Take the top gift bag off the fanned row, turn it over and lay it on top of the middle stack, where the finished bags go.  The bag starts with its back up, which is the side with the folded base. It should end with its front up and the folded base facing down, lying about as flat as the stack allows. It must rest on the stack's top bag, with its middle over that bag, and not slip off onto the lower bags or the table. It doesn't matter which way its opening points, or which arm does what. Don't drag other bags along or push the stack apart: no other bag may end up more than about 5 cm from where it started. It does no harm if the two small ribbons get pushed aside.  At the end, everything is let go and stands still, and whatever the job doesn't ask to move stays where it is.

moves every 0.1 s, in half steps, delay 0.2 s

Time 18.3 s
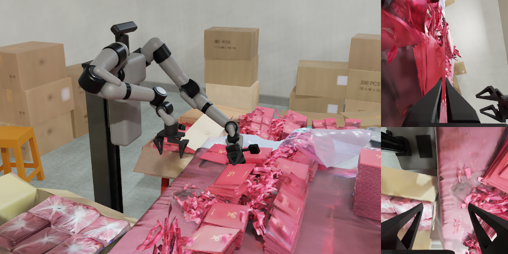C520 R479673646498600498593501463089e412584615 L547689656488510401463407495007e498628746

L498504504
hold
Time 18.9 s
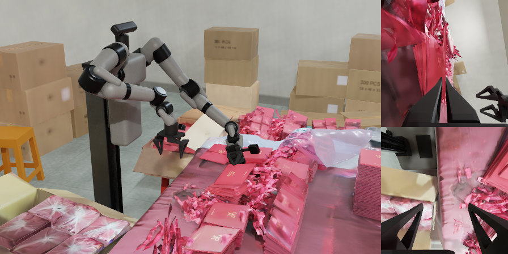C520 R479673646498600498593501463089e412584615 L547689656487510401463407495016e498628745

L500502502500500500540
L498502500500500502539
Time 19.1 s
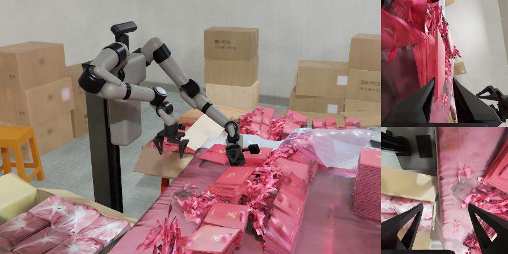C520 R479673646498600498593501463089e412584615 L547689656487510401463407495049e498628745

L498500500500500500524
L500500500500500500508
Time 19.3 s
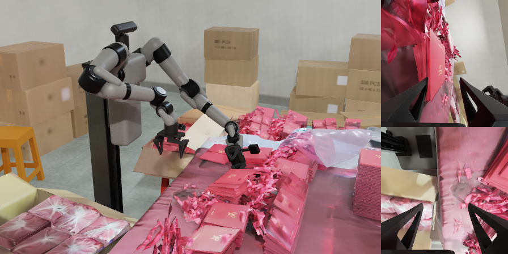C520 R479673646498600498593501463089e412584615 L547689656487510401463407496072e498628745

L500500500
hold
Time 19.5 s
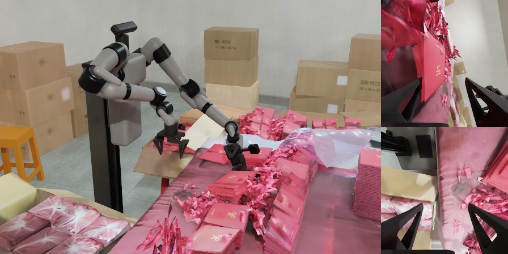C520 R479673646498600498593501463089e412584615 L547689656487509401463407496087e498628745

hold
L504504506502498500500
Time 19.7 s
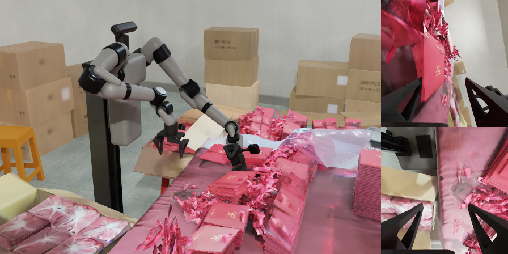C520 R479673646498600498593501463089e412584615 L547689656487510401463407496087e498628745

L508508512506498500500
L512506522510496498500
